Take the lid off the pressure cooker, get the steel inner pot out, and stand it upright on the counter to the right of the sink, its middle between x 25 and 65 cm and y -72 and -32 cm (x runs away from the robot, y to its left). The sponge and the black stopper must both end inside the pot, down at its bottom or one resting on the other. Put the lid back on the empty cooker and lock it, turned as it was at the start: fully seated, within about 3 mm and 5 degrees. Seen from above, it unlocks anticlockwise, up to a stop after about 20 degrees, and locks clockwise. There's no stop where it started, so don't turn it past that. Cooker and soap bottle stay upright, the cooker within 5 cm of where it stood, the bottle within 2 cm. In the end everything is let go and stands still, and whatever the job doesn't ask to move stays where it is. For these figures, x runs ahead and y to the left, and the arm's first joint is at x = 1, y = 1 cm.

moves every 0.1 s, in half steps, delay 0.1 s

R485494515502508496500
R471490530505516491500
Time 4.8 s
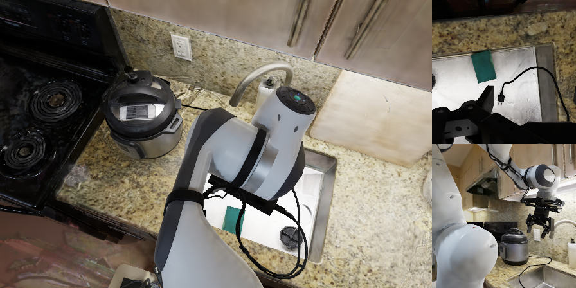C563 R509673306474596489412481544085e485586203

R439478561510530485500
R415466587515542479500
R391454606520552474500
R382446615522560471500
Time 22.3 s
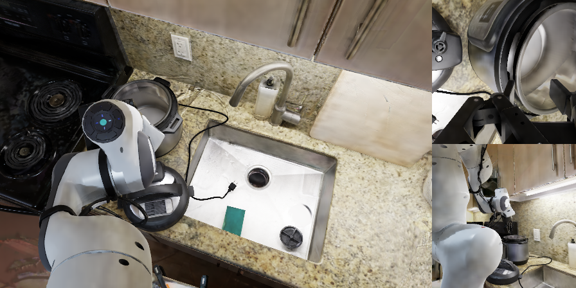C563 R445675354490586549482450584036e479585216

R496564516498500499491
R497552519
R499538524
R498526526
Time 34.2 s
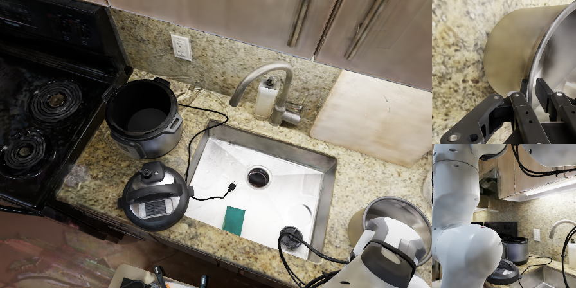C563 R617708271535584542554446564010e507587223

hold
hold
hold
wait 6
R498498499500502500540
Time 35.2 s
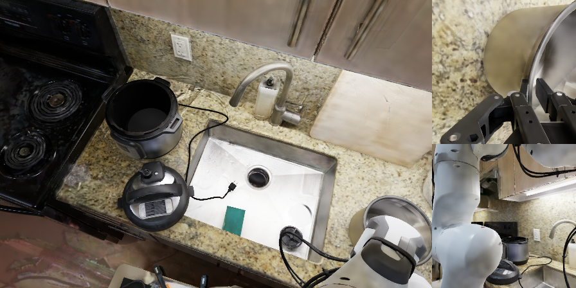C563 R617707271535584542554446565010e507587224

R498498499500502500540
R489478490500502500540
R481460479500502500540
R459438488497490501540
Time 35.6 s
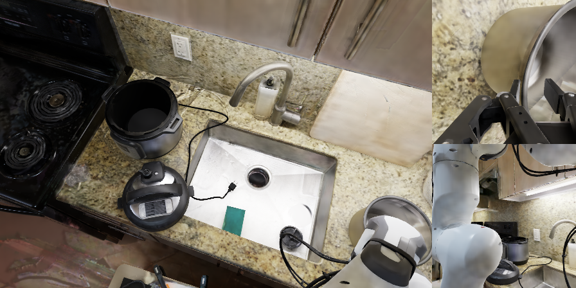C563 R618706271535584541553446565034e506587221

R437422504496480503540
R421442554491458504537
R411474598485442508528
R410510627477430510519
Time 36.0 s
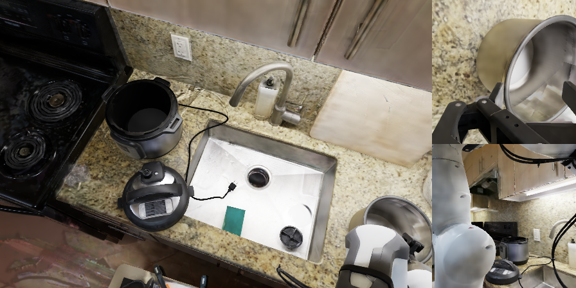C563 R614695272531585543547447571065e501586208

R417534639470424509510
R428544643466420509500
R438548641462418508500
R438556633461418505500
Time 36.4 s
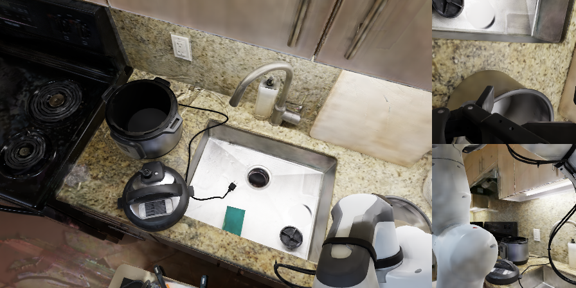C563 R599693293511588545520453586085e501586211

R437564627463418506500
R421580605463418506500
R410594587465418507500
R390614551465420507500
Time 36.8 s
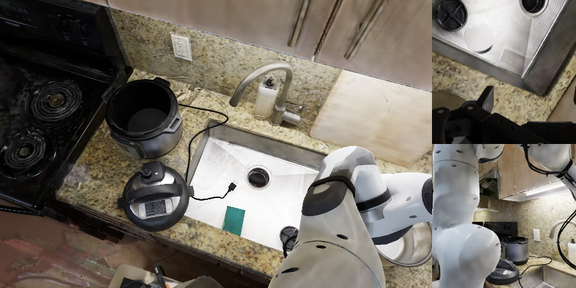C563 R587696313493594533482466592085e504587228

R374626525467420508500
R365634500467422508500
R359636481468424506500
R355638470468426506500
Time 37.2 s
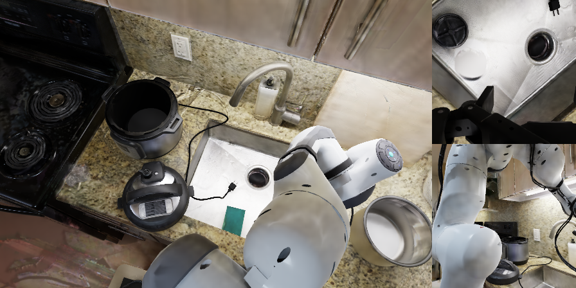C563 R566712322480597513444477579085e503590242

R350638463470426507500
R352638460470426505500
R355638459470426505500
R366640458474432502500
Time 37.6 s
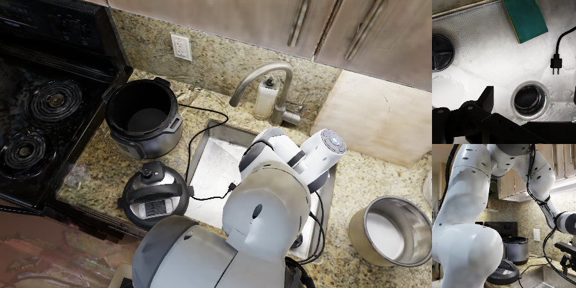C563 R543728320475596493419483556085e500593251

R380642458475438501500
R415638456480454499500
R445634454486468497500
R476612456490480497500
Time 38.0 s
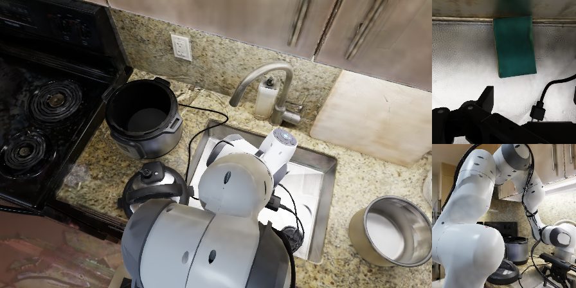C563 R523745318477595477407485533085e496597261

R492592460494490499500
R496564469496496500500
R497544476
R497532480
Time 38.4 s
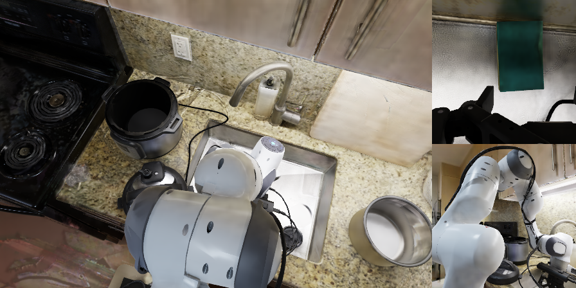C563 R521754314479594474405487528085e495602267

R496528482
R496528482
R498526483
R498520486
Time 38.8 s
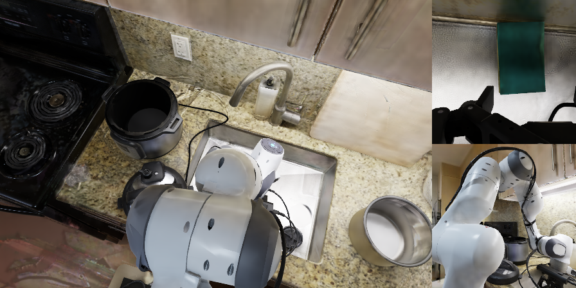C563 R521756313479594473405487528085e496602268

R500510491
hold
hold
R501496503
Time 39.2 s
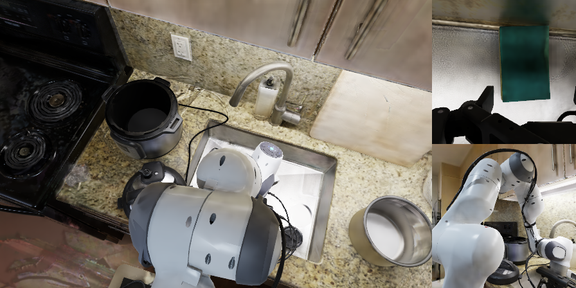C563 R521759312479594472405487528085e496604269

R499496502
R499496502
R499496502
R499496502
R499496502
R499496502
R499496502
R495512493
R491530482500498500500
R486556470
R484578460
R487586460
R489588465
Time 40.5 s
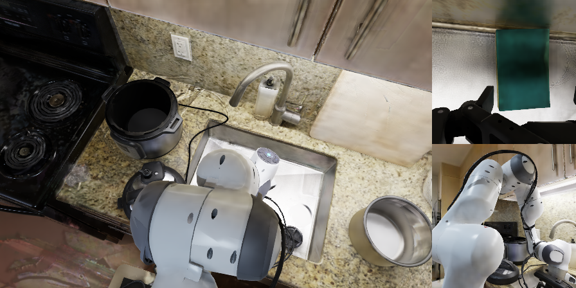C563 R519764309479594474405486527085e496605271

R493574474
R497560480
R499542488
R503526495
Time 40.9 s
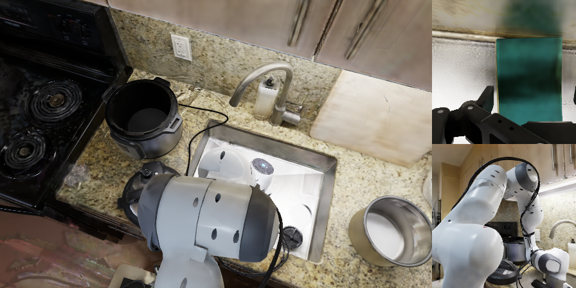C563 R517773305479594473405487527085e497610276

R504516497
R504512500
R504512500
R503512499
R503512499
R502512501
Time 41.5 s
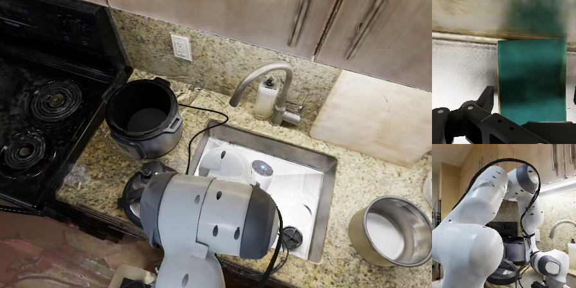C563 R517775304479594473405487527085e497611277

R501508503
R503506504
hold
hold
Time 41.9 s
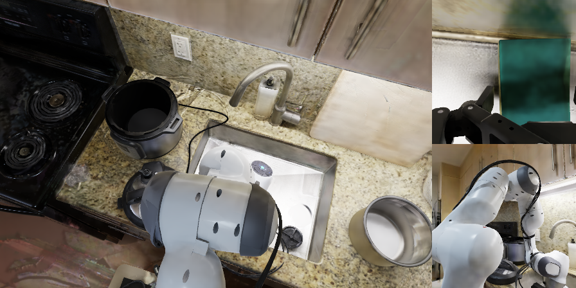C563 R517776304479594472405487527085e497612278

hold
hold
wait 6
R498496499500500500460
R498496499500500500460
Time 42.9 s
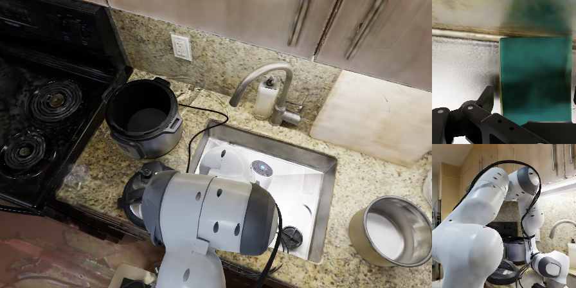C563 R517776305479594472405487527083e497613278

R498496499500500500460
R498496499500500500460
R503474506500500500460
R508452511500500500460
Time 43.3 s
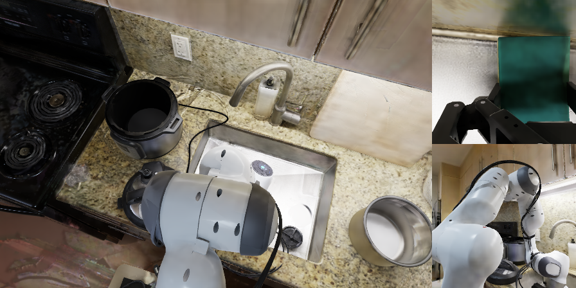C563 R517776305479594472405487527067e497613278

R519408523500500500460
R527370530
R544342532498500499490
R558328532499500497490
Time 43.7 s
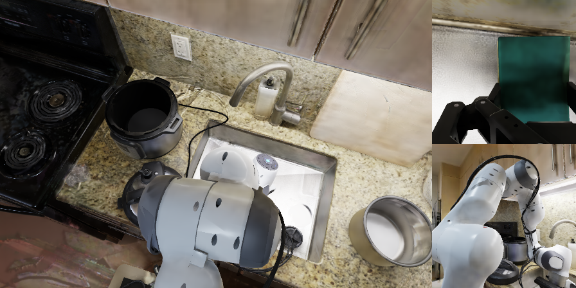C563 R521766309479594474404486526067e497607273

R579332521501502494490
R596340514502502492490
R614352507502502492490
R623358502503504490490
